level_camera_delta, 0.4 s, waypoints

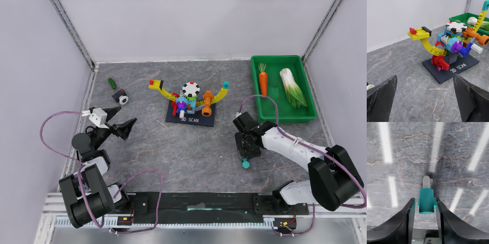R 214 912 332, -3 98 19, 99 1 12, 28. L -249 744 448, 63 -14 76, 77 -1 -64, 80. Camera 948, -4 88 48, 100 4 0

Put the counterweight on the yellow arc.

R500479499501501500475 L500500500500500500501
